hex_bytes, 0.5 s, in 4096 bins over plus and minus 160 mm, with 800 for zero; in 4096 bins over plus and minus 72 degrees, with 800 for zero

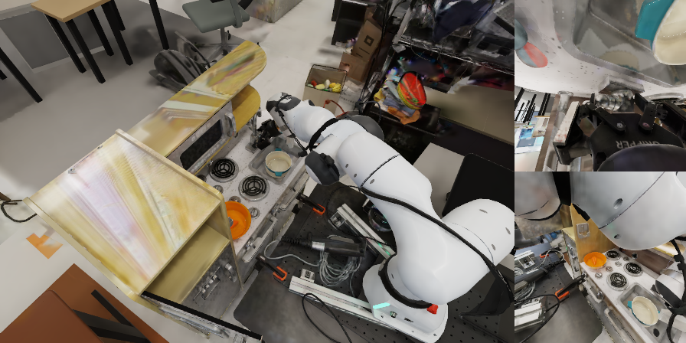R -12 1003 881, -69 72 11, -16 1 -99, 88. Camera 1027, 0 82 57, 100 0 0

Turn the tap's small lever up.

8007FB7BC7DD80173F000
